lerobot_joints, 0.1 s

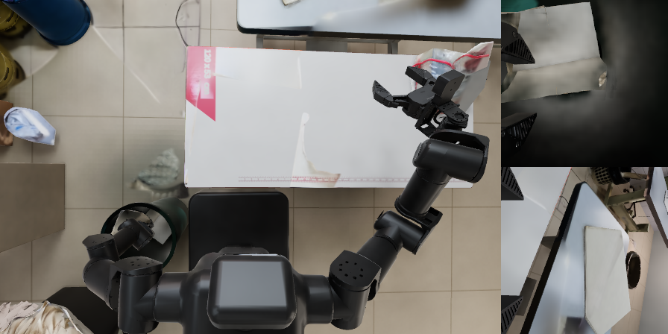R joints -25 -49 -15 -106 -17 72 51, 584 -442 1001, 73 32 -60, 40 -92 0, 108. L joints 1 48 -73 -54 -145 -17 -4, 13 507 358, -1 13 -99, 71 69 9, 62. Camera 296 21 1754, 0 -6 -100, 1 -100 6
{"right_j1.pos": -24.8, "right_j2.pos": -48.7, "right_j3.pos": -14.6, "right_j4.pos": -106.1, "right_j5.pos": -17.1, "right_j6.pos": 72.4, "right_j7.pos": 51.2, "right_grip.pos": 100, "left_j1.pos": 0.9, "left_j2.pos": 48.4, "left_j3.pos": -72.5, "left_j4.pos": -53.5, "left_j5.pos": -145.4, "left_j6.pos": -17.2, "left_j7.pos": -4.2, "left_grip.pos": 58}

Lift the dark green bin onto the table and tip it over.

{"right_j1.pos": -24.8, "right_j2.pos": -48.7, "right_j3.pos": -14.6, "right_j4.pos": -106.1, "right_j5.pos": -17.1, "right_j6.pos": 72.4, "right_j7.pos": 51.2, "right_grip.pos": 100, "left_j1.pos": 0.9, "left_j2.pos": 48.3, "left_j3.pos": -72.6, "left_j4.pos": -53.4, "left_j5.pos": -145.4, "left_j6.pos": -17.4, "left_j7.pos": -4.3, "left_grip.pos": 56}
